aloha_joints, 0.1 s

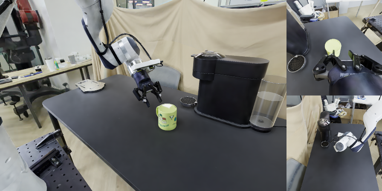R joints 12 39 5 -102 -45 105 -31, 557 4 114, -18 -73 -66, -97 26 -2, 57. Camera 89 -421 472, 61 65 -45, 71 -71 -6
[0.212, 0.683, 0.092, -1.779, -0.783, 1.827, -0.541, 0.68]

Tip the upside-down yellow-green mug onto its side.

[0.264, 0.814, 0.095, -1.554, -0.762, 1.718, -0.614, 0.68]
